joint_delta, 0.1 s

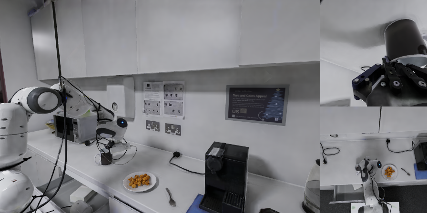R joints 4 7 2 -125 61 134 -110, 587 171 91, 22 64 -74, -95 32 0, 8. Camera -102 -773 562, 80 58 -14, 58 -81 -1

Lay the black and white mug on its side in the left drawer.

R503475497514463481548492
